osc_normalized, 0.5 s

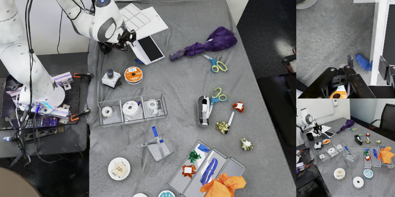R 404 260 99, 24 10 -97, 89 37 26, 45. Camera 453 -558 1071, 3 45 -89, 100 -7 0

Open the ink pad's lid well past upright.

[-0.039, -0.017, -0.002, 0.000, 0.000, 0.000, -0.01]
